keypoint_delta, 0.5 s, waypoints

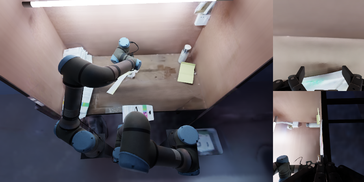R 16 1065 303, 45 0 89, 0 100 0, 2. L -101 1007 877, -3 94 35, 99 0 11, 88. Camera 1068, 0 88 47, 100 0 0

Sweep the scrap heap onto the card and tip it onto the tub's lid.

R479507423499504499499495499 L499542509498500500498499500
